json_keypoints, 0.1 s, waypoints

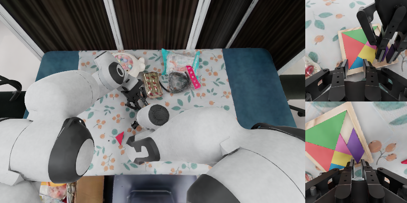R 498 37 28, 28 25 -93, -68 74 0, 14. L 565 21 30, -40 -51 -76, -79 62 0, 30. Camera 226 -21 840, 41 -1 -91, -2 -100 0
{"right": {"points": [464.9, 7.4, 139.7, 509.7, 24.8, 28.5, 486.4, 50.1, 28.4]}, "left": {"points": [613.1, 81.2, 121.8, 545.0, 36.1, 30.4, 584.5, 5.0, 30.2]}}

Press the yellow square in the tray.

{"right": {"points": [465.6, 6.8, 139.3, 505.8, 29.8, 28.1, 492.0, 44.6, 28.0]}, "left": {"points": [612.5, 81.1, 116.3, 545.1, 35.9, 24.5, 584.2, 5.2, 24.3]}}
